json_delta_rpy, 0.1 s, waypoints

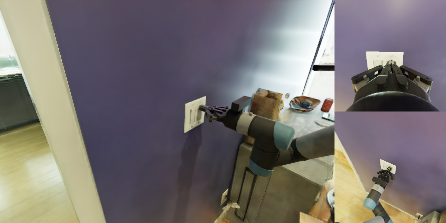R 580 -162 396, 98 -20 0, -20 -98 -1, 1. Camera 341 439 688, 52 -74 -44, -82 -57 -1

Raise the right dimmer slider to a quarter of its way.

{"arm": {"position": {"x": -27.8, "y": 5.0, "z": -20.0}, "rotation": {"roll": 0.0, "pitch": -0.1, "yaw": 0.0}, "grip": 0.48}}
